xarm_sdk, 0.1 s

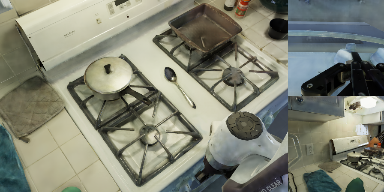R 289 38 -38, 0 1 -100, 0 100 1, 0. Camera 227 333 763, 43 -33 -84, -60 -80 0
arm.set_servo_cartesian([289.3, 37.6, -37.9, 179.6, 0.1, -179.8])
arm.set_gripper_position(3)

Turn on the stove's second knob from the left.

arm.set_servo_cartesian([292.0, 51.9, -56.4, 179.8, -0.3, -179.7])
arm.set_gripper_position(0)
